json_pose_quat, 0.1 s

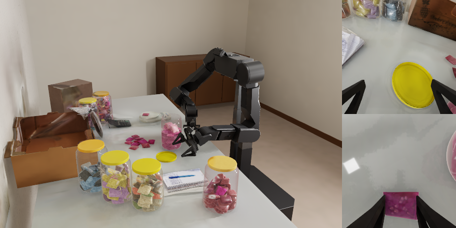R 282 55 14, 16 43 -89, 94 -34 0, 43. L 440 246 68, 93 4 -38, 15 -95 27, 99. Camera 981 1630 809, -32 -88 -34, -94 34 0
{"right": {"position": [0.282, 0.055, 0.014], "rotation": [0.136, -0.797, -0.557, -0.193], "gripper": 0.043}, "left": {"position": [0.440, 0.246, 0.068], "rotation": [0.069, 0.818, 0.139, 0.555], "gripper": 0.099}}

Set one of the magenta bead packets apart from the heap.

{"right": {"position": [0.282, 0.054, 0.014], "rotation": [0.135, -0.799, -0.554, -0.194], "gripper": 0.065}}
